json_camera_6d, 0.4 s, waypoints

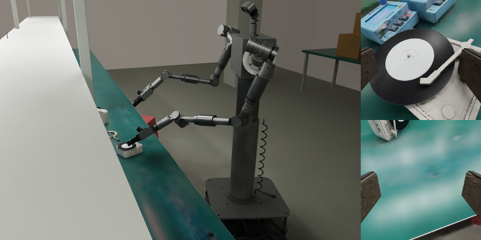R -326 -124 2432, -74 64 20, -4 -34 94, 78. L -273 124 1895, -84 50 23, 19 -12 97, 78. Base. Camera 835, 0 -94 -34
{"right": {"position": [-0.326, -0.124, 2.432], "rotation": [-0.672, -0.687, -0.276, -0.040, -0.338, 0.940], "gripper": 0.078}, "left": {"position": [-0.273, 0.124, 1.895], "rotation": [-0.516, -0.857, -0.008, 0.192, -0.124, 0.974], "gripper": 0.078}, "base": [0.000, 0.000, 0.000]}

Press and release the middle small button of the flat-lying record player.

{"right": {"position": [-0.326, -0.124, 2.432], "rotation": [-0.672, -0.687, -0.276, -0.040, -0.339, 0.940], "gripper": 0.078}, "left": {"position": [-0.274, 0.124, 1.897], "rotation": [-0.509, -0.860, -0.017, 0.189, -0.132, 0.973], "gripper": 0.078}, "base": [0.000, 0.000, 0.001]}
